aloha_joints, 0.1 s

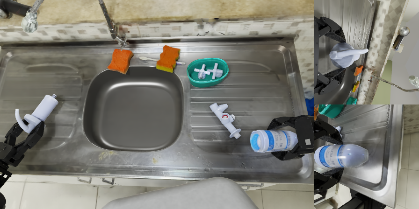R joints 35 -113 -4 -119 143 -3 -32, 346 -269 67, 6 45 -89, -99 -9 -11, 64. L joints 84 110 -2 -92 150 -68 -60, 404 505 77, 91 -36 -19, -29 -90 34, 74. Camera 145 -8 852, 38 11 -92, 4 -99 -10
[1.459, 1.911, -0.037, -1.603, 2.616, -1.183, -1.043, 0.80, 0.610, -1.970, -0.065, -2.079, 2.492, -0.047, -0.557, 0.70]

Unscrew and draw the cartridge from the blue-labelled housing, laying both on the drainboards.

[1.451, 1.906, -0.048, -1.597, 2.621, -1.184, -1.050, 0.36, 0.610, -1.970, -0.065, -2.079, 2.492, -0.047, -0.557, 0.25]
